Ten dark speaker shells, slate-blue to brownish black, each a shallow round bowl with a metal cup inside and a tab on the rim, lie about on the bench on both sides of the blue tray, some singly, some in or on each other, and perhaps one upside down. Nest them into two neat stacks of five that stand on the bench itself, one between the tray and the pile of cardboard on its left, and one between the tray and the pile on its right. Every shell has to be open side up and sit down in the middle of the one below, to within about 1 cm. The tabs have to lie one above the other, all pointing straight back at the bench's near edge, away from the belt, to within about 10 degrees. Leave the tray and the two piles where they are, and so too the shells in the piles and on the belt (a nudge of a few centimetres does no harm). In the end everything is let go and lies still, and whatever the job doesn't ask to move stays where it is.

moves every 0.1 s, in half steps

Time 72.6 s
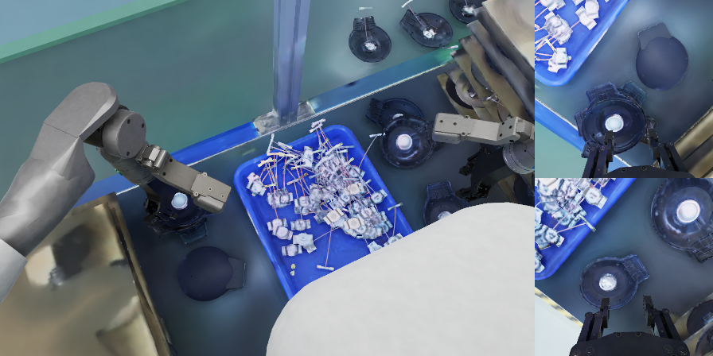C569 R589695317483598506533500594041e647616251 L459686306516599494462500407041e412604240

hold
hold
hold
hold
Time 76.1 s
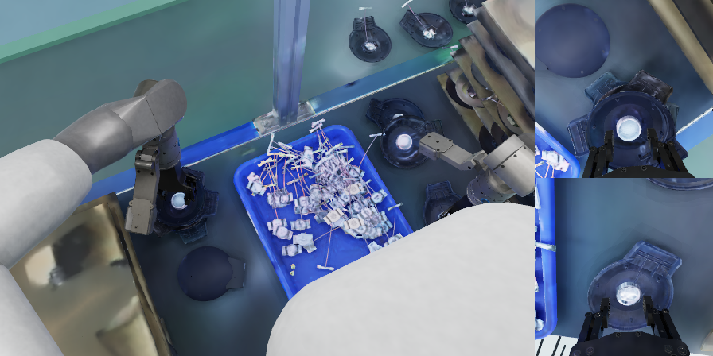C569 R590718308499600500579501561041e646610269 L454704314496598483402500521041e431594263

R507510505 L501514498e510494508
R502514501 L502514501e513492510
R500514500 L497514501
R498512499e497496512 L497512501
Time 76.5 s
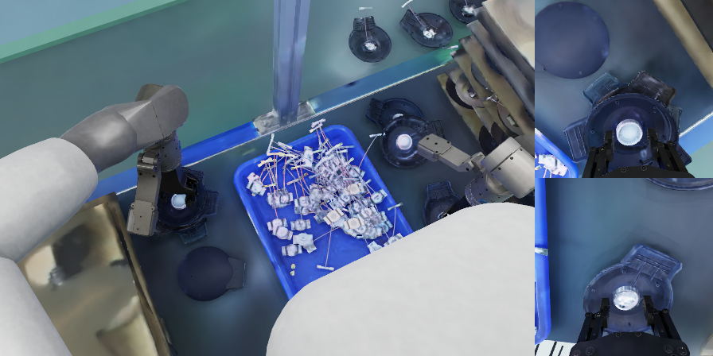C569 R590721308500600499579501561041e646610271 L454706314496598483402500521041e433594265

R502512501e498492516 L501512498
R505510504 L501512498
R503508503 L502510501
R500506500 L502508501
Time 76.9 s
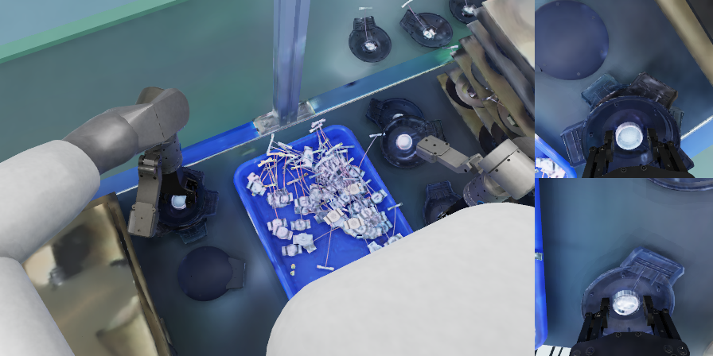C569 R590722308500600500579500561041e645610272 L454708314496598483402500521041e433595265

R500504500e498494510 L503508499
R500504500e497492512 L503508499
R500500500 L500500500
L500500500
